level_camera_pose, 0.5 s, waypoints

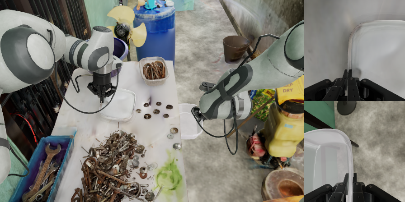R 211 803 750, -22 94 26, 97 24 -4, 10. L -250 704 798, -16 99 1, 98 16 -7, 4. Camera 753, -2 67 74, 100 3 0
R553701437478594526597524496010 L438676449484599501598516493004

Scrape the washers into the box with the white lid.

R553701437478594526597524496000 L452676447484599500598516493000
